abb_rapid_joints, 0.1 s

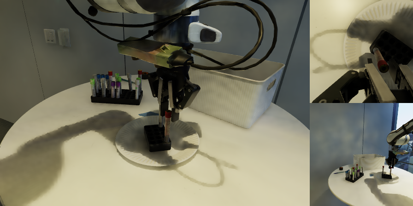R joints -8 -24 -22 -140 -10 119 -1, 364 -223 106, 0 0 -100, 39 92 0, 30. Camera -57 -355 346, 83 34 -44, 39 -92 3
MoveAbsJ [-7.7,-23.7,-21.8,-140.0,-10.4,118.8,-0.5], vmax, fine, tool0;
g_MoveTo 30.1;

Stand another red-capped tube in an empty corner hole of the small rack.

MoveAbsJ [-7.6,-25.6,-20.6,-137.2,-10.4,113.4,0.3], vmax, fine, tool0;
